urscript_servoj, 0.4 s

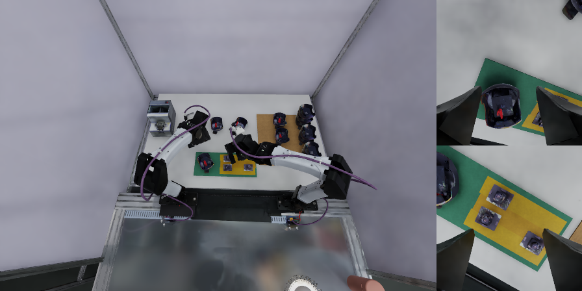R joints 61 85 63 -29 18 26, 214 3 147, 56 37 -74, 50 -86 -5, 86. L joints -23 82 61 -45 -16 -46, 291 209 121, 46 12 -88, 42 -90 10, 68. Camera -182 57 966, 47 5 -88, 4 -100 -3
servoj([1.0704, 1.4797, 1.1017, -0.5129, 0.3223, 0.4538]) # right
rq_move(4) # right
servoj([-0.4060, 1.4252, 1.0564, -0.7858, -0.2857, -0.8059]) # left
rq_move(56) # left

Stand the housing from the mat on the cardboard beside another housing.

servoj([1.1973, 1.8317, 1.3618, -0.4619, 0.4062, 0.5698]) # right
rq_move(2) # right
servoj([-0.2282, 1.7245, 1.3977, -0.6750, -0.1576, -0.3606]) # left
rq_move(10) # left
